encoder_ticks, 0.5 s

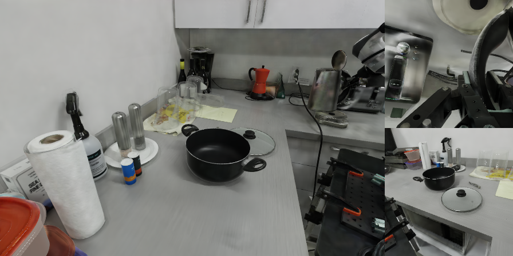R joints -93 39 25 -102 34 171 -64, 248 -739 187, 44 -44 -78, 72 69 1, 27. Camera 254 646 492, 56 -68 -48, -77 -64 1
986,2487,2327,885,2433,3993,1322,27

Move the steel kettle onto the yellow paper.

1048,2446,2338,862,2445,4006,1364,0
